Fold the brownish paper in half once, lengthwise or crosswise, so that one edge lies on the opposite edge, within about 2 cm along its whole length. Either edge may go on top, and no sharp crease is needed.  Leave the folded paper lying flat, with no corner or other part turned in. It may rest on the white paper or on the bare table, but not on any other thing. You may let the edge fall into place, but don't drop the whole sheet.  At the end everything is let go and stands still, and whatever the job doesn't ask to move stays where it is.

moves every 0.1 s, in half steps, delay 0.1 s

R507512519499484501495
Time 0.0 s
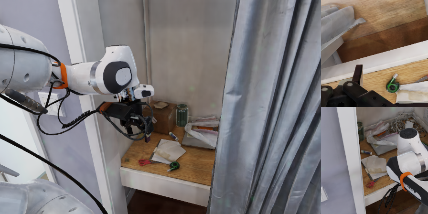C526 R477610395514599497421513559088e420524290

R513524537497466503495
R523538561499456504490
R530548577497452506493
R531546576496458504495
R534546581496458504493
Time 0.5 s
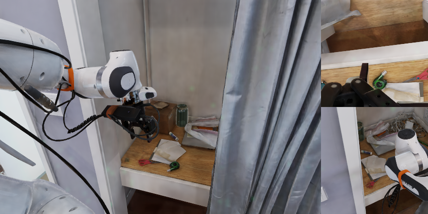C526 R479615402513599499411512543076e424522295

R535548586496456504492
R532542580496460504495
R534546581496458504493
R535548586496456504493
R534544581497460503494
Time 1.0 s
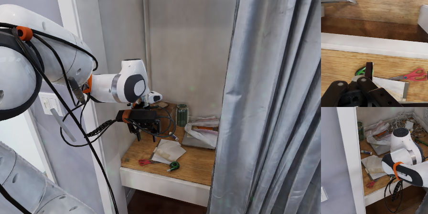C526 R483625415510599500402510518061e435519310

R535550583497460503493
R535554586497458503492
R534548578497460503492
R535554580497458503493
R535556583497456503493
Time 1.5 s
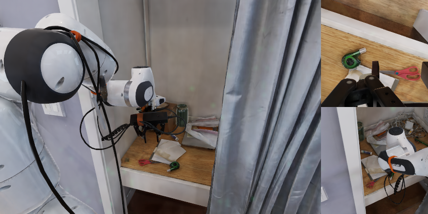C526 R487634425508600501400508497053e442519323

R532552577499460501495
R534558578499458501493
R535562580499456501492
R534556576499460501494
R535560577499460501492
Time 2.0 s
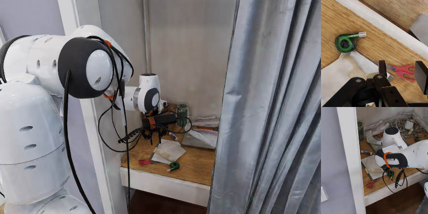C526 R491646438505600502405505470039e451524338

R537564578499458501493
R535560571499460501495
R537566573499458501494
R537570576499456501493
R535564571499460501495
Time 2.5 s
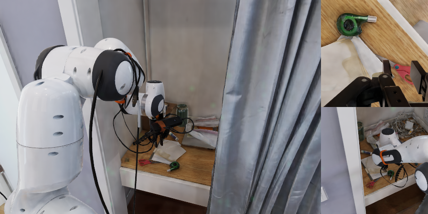C526 R494656446503600501413503450027e458530350

R534564570499462501500
R533560566501464501500
R529554561501466501500
R527546554501470501500
R522530543501478501500
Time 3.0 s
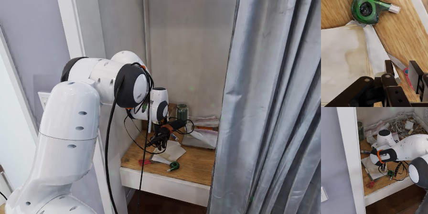C526 R497668455502600499426501433025e464538360

R520524539501480501500
R518520536501478501500
R516518531501478501500
R515518527501480501500
R516516526501482501500
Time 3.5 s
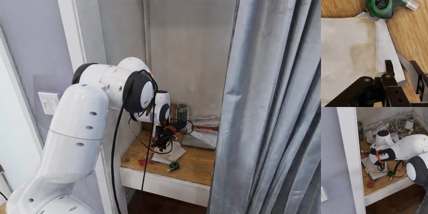C526 R499673459501600499434500425025e467543364

R515516524501482501500
R515514524501482501500
R514512523501486501500
R512506521501490501500
R511502517500492500500
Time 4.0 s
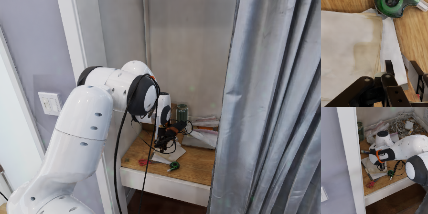C526 R500676461500600499440499420025e469546366

R511500514500494500500
R510498513
R510498510
R508498509
R506500506
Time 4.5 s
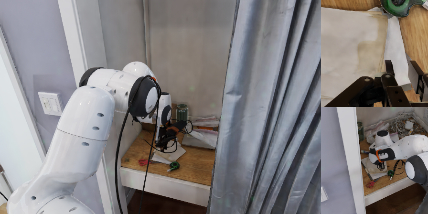C526 R501676462500600500442500419025e469547367

hold
hold
hold
hold
hold
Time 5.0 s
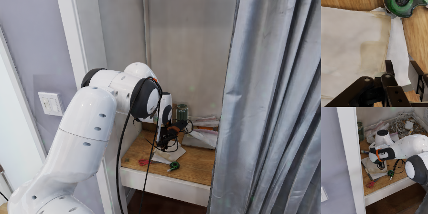C526 R501676463500600499442499418025e470549368

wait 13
R496522507
R493544515
R491564522
R491574528
R495572532
R499554531
R505544528504504496500
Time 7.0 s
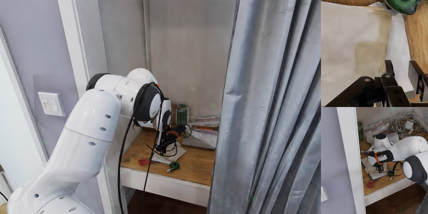C526 R499685464498600498444497417025e471553371

R507536527504504496500
R507532524504504496500
R505532520504504496500
R505528520504504496500
R505528517504504496500
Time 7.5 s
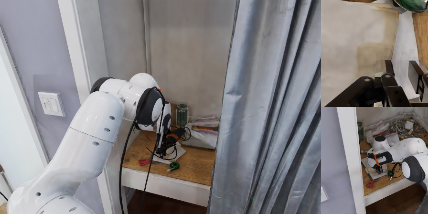C526 R499690465498600498444497417025e473557373

R505528517504504496500
R507530516504504496500
R507526516503504494500
R507520516503504494476
R507514519503506494476
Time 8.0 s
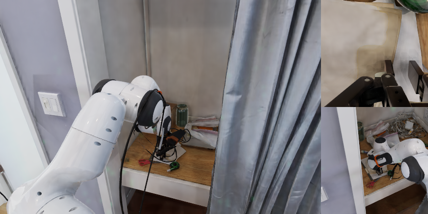C526 R499693465498600499445498417021e473558374

R505512517503506497479
R505512514503506497489
R505512514503504497491
R504510513503504497491
R503510511503502497491
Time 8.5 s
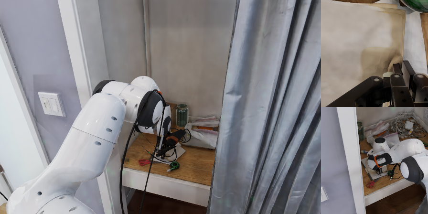C526 R499693466499600499444499417008e473559374

R501510507
R501508504
R501508501
R500508500
R500508500
R500506500
R500506500
R500506500
R500506500
R500506500
R500506500
R499506499
R501488501501500501491
R504470504504502504491
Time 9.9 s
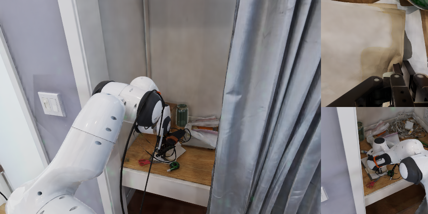C526 R500694467500600500443500418008e473559375

R514444514507504507491
R521422522513508510491
R532406530514514512491
R538398536512516513491
R543410542510518510491
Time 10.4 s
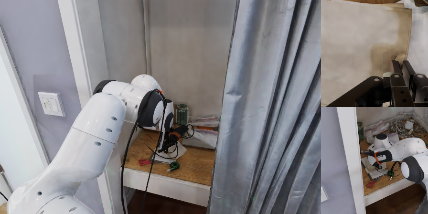C526 R505686473500600507438505421008e474559374

R546426548507520510491
R526450533503514509491
R529482539501516507491
R536508546501518504491
R543534550500520503491
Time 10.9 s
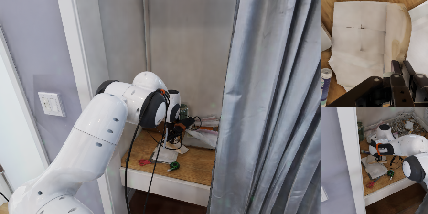C526 R514676482500599512430509429008e475561374

R546550553497520500491
R540560547496518499491
R533562543494514494491
R526554533494510494491
R521544524494508494491
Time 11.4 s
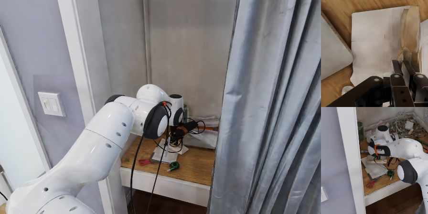C526 R521686490504599512423511437008e477574380

R505538509493506498516
R497532497493504501516
R501512496494502503516
R503496494496500504507
R499498490496500504500
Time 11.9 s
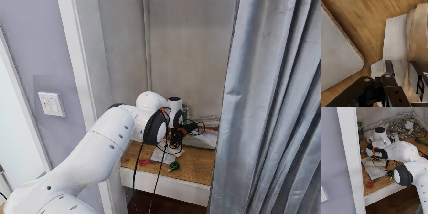C526 R523691493508599511422513439025e476582383

R499498490
R499498490
R499498493
R499500496
hold
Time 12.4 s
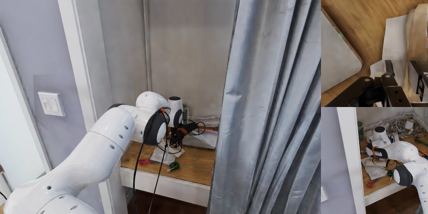C526 R523691492507599509421511439025e476583383

hold
R497476497
R497454494
R489418480500500500519
R482384464500498500519
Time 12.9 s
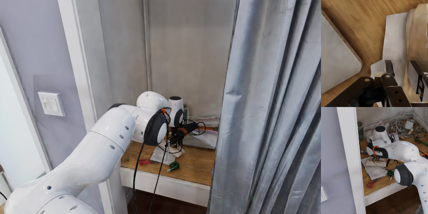C526 R523689492506599510421511440028e476579382

R470360443499498501538
R462350423497498500529
R455360407497500500540
R451374397497500500533
R458416410496500501524
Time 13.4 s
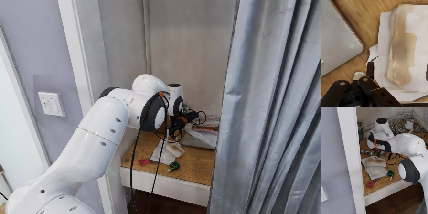C526 R521668487506599510421511439069e474564377

R466450430499502501515
R476478449499502501506
R482492464
R486494477
R489492483
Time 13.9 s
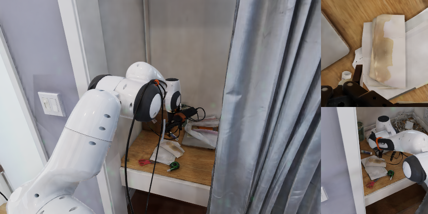C526 R517661479506600508422510438088e472553371

R492490486
R492494486
R493502487
R496506493
R499508499
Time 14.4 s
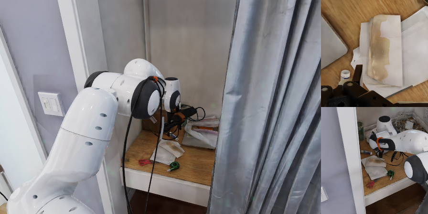C526 R516659477506599509421510439088e471550369

R501506501
R503502503
R503500506
R503500506
R503500506
R503500506
R503500506
R503500506
R503500506
R503502506
R501502504
R500504503
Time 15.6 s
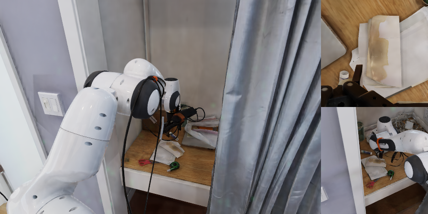C526 R516659477506599509421511439088e471550368

R501504501
R501504501
R501504501
hold
hold
hold
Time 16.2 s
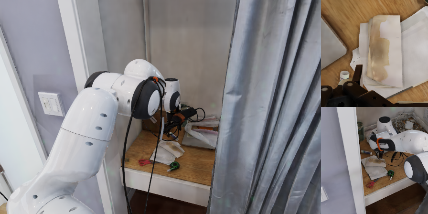C526 R516660478506599509421510439088e471550369

hold
hold
hold
hold
hold
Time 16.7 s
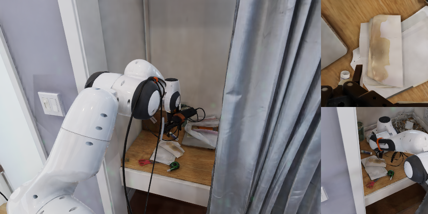C526 R516660478506599509421511439088e471550369

hold
hold
hold
hold
hold
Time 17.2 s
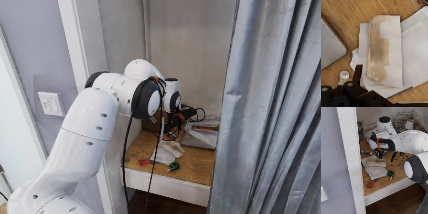C526 R516660478506599509421510439088e471550369

hold
hold
hold
hold
hold
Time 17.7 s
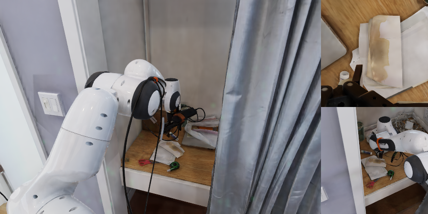C526 R516660478506599509421510439088e471550369

done
